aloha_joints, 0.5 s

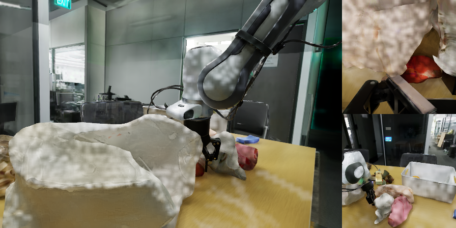R joints -5 -10 6 -154 -16 149 -110, 425 -6 22, 8 -15 -99, -82 -57 2, 66. Camera 74 472 254, 69 -71 -12, -71 -70 6
[-0.080, -0.167, 0.113, -2.689, -0.281, 2.594, -1.917, 0.74]

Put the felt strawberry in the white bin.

[-0.089, -0.156, 0.118, -2.708, -0.297, 2.652, -1.900, 0.24]
